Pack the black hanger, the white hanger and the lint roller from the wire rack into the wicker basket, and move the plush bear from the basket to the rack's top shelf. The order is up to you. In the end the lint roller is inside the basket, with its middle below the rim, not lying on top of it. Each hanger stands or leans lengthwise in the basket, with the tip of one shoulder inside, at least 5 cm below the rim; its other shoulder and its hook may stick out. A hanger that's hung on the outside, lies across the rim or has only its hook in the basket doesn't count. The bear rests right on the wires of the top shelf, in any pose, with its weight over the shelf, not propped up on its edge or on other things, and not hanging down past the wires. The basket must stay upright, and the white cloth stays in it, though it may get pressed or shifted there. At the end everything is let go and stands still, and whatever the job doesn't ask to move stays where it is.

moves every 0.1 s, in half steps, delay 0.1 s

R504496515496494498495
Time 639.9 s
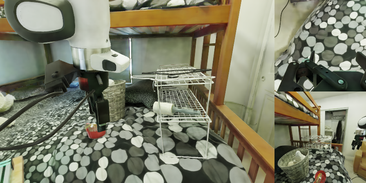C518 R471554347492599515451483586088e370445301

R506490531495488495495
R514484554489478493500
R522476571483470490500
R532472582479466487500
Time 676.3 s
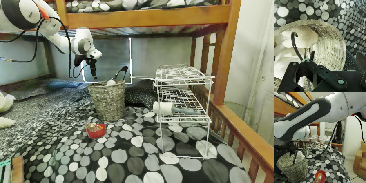C518 R422553519502592540482461590088e396473379

R502518518496556518500
R502520516496556520500
R502520516494556519500
R504520515494556519500
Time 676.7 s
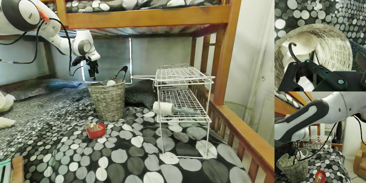C518 R423555520503592539510461592088e395474380

R504522515494556519500
R505522513494558519500
R505524513494556519500
R507524511494556519500
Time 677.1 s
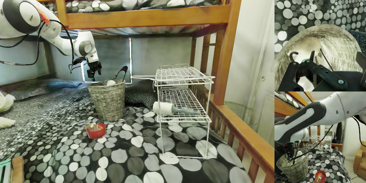C518 R424557520504593536538465586088e394476382

R507524511494556519500
R507524511492552517500
R505522511492548517500
R503520512492542513500
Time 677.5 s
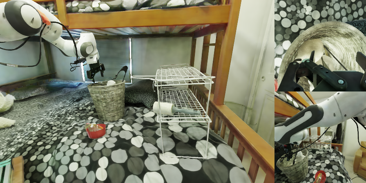C518 R426560519503594534561472574088e394479383

R503520512494540513500
R503520512494538513500
R501518512493534511500
R497514512493524507500
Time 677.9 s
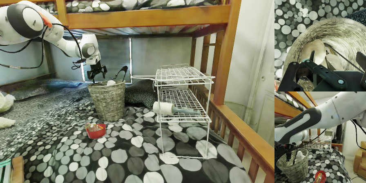C518 R428563519502595532575477562088e394481385

R494508513496516503500
R492506513496510502500
R491506511496506502500
R491504509496504500500
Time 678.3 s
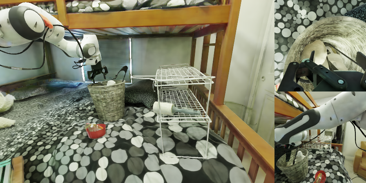C518 R428563520502595531579479558088e394482386

R493506509
R493502511
R495500511
R499496508
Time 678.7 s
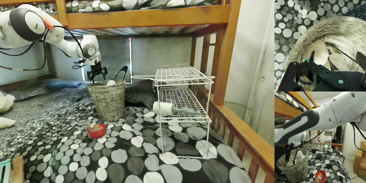C518 R427564520502596530579480557088e394484387

R502496504
R504496500
R504496498
hold
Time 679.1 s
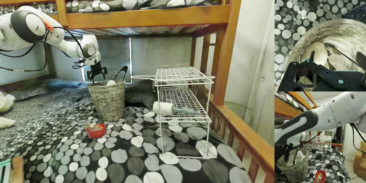C518 R427564521503595530579480557088e394485387

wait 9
R496500498
R496500498
R496500498
R497478488504498502460
R496458479507498505460
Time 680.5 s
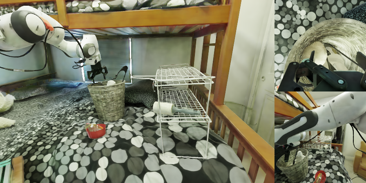C518 R428563521503595530580480557085e394483386

R501434460511498507460
R504416446515496510460
R511420425513496510460
R517432409511496509460
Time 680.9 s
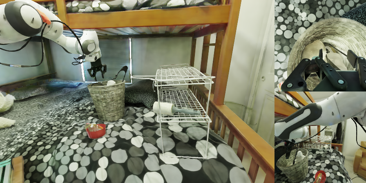C518 R429554517500594534580480556048e394476381

R511456425507496507460
R516480419503496506467
R522498416502498504476
R520506434502498502485
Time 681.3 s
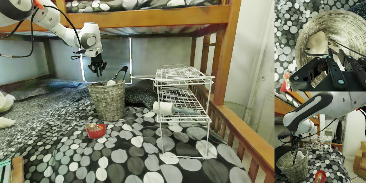C518 R432548506495594533580484557011e395467373

R523522438502498502494
R525536441502498504500
R522548452
R520554464
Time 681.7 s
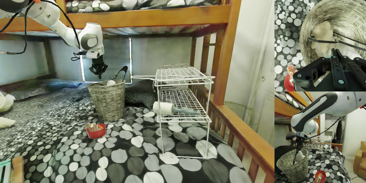C518 R436553497493595531581487558005e396463370

R512556481
R505556493506500499494
R497554510506500497514
R495554522506500497500
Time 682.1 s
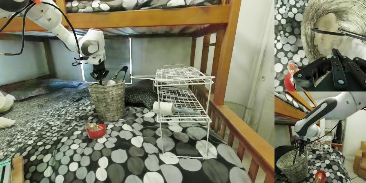C518 R436561494492595531581488558002e397463370

R491544539509500495500
R488534551509500495494
R487518561511500495486
R486504571513500495488
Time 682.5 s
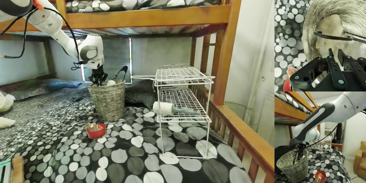C518 R432567497492594532580488559008e397465372

R487494577515500494500
R488490581515502494500
R490490583515502494500
R494492584517504494500
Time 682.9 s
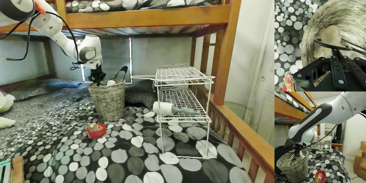C518 R428565505492593536579484559005e396468375

R500496568513504493500
R504500565513504493500
R505500563513504493500
R505498561513504493500
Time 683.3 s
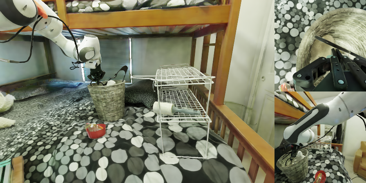C518 R427564511493592540578480559005e396471377

R506500553511504495500
R506500549511504495500
R506500547510504497500
R506500547510504497500
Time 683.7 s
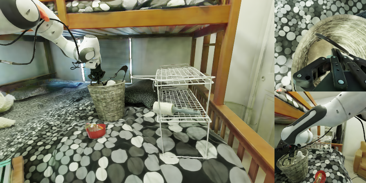C518 R427564515494591542578478559005e396473379

R506500547510504497500
R506500547511504495500
R507500545511504495500
R507500539508504497500
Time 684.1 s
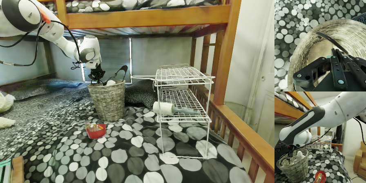C518 R426563518494590544578477559005e396475381

R508502533508504497500
R509502527506504497500
R509502525506504497500
R509500523506504497500
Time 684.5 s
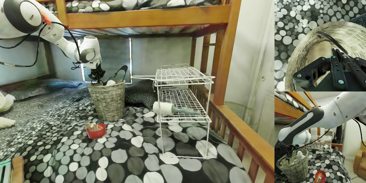C518 R426563519494590544577476559005e396476381

R509500523506504497500
R508502519504504498500
R504504515
R503502508
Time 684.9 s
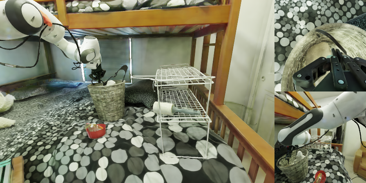C518 R427563522495589546578475557005e396477382

R502500504
hold
R502496498
R500498496
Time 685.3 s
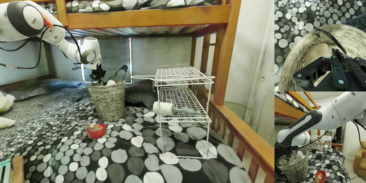C518 R427564523496588547578474556005e396478383

R500498496
R501500494
R500500496
R498500496
R498500496
R497500496
R497500496
R498500496
R498500496
R498500496
R498500496
R498500496
R500486486504494498500
R501472476508488497500
R501462472515478494538
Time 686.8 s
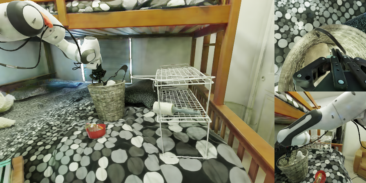C518 R427563522496588547578473557005e396477382

R502456470521470490538
R499460474525466489535
R499466478525464489526
R498474486527462489517
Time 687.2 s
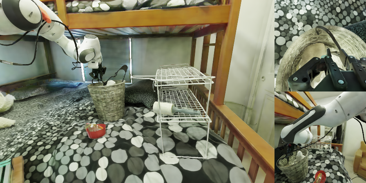C518 R428558521492583555568465564035e398473378

R497478492528462487509
R498484498528464487500
R498486500528464485500
R497490506528464485500
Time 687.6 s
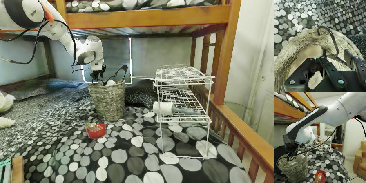C518 R427556521484577562555454570043e403471376

R497494510528464485500
R498502520526468487500
R499512526524474487500
R501516528519482490500
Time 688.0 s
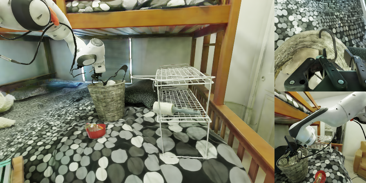C518 R426556521477570567540444573043e408472375

R502516532515488492500
R504510537513492493500
R506506537511496495500
R508504537511498495500
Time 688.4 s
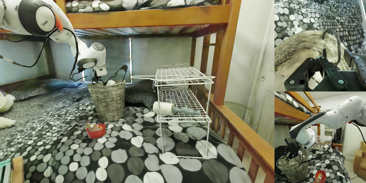C518 R424559523474569568535441573043e410474376

R510504537511498495500
R508506537511498495500
R510504533509498495500
R511500529509500495500
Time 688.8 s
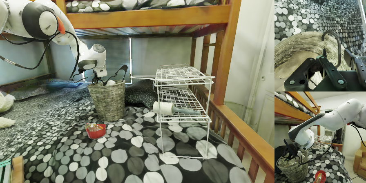C518 R423561525473568568534441573043e411476377

R513496524509500495500
R512494522507500495500
R510492521507500495500
R510494519507500495500
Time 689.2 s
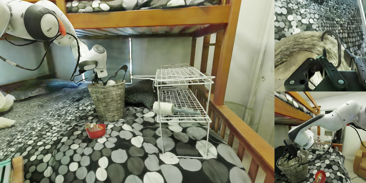C518 R424561526474568569534440572043e411477378

R508496517506500497500
R507500511
R505502505
R506500501
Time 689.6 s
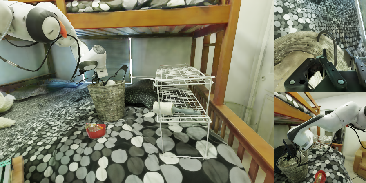C518 R424561528475566571533437570043e411479379

R504498498
hold
hold
R496500498
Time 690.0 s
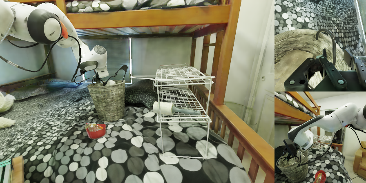C518 R425560528475566571533437570043e412479379

R496500498
R498502496
R498502496
R498502496
R498502496
R498502496
R498502496
R498502496
R498502496
R498502496
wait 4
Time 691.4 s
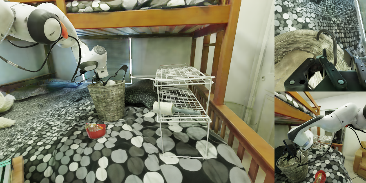C518 R425561528475566571533437570043e412479379

hold
R500498498500500500460
R500498498500500500460
R500498498500500500460
R500498498500500500469
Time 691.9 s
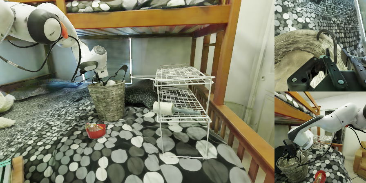C518 R425561528475566571533437570022e412479379

R500498498500500500478
R500498498500500500487
R500498498498500500491
R500498498498500500492
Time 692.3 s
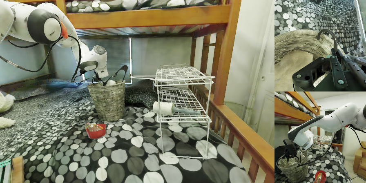C518 R425561528475566571533437570008e412479379

R500498498498500500492
hold
hold
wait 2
R500492500
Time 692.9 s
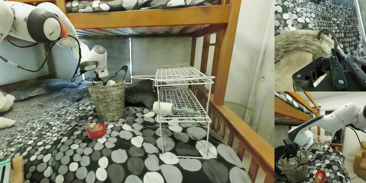C518 R425560528475566570533437571008e412479379

R500482500
R502472502500502500492
R502466504500504500492
R501466508500506500492
